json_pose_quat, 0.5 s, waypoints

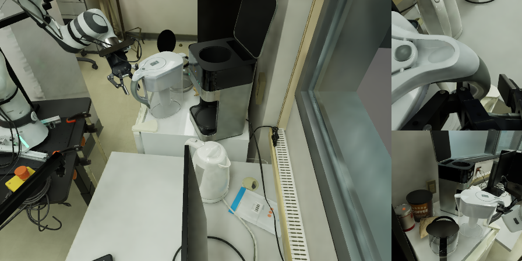R 452 62 307, 39 -64 -66, -90 -40 -14, 42. Camera 626 -846 967, 7 70 -71, 100 -10 0
{"arm": {"position": [0.452, 0.062, 0.307], "rotation": [0.164, 0.749, -0.520, 0.375], "gripper": 0.042}}

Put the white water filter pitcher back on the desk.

{"arm": {"position": [0.455, 0.064, 0.304], "rotation": [0.160, 0.748, -0.522, 0.377], "gripper": 0.041}}
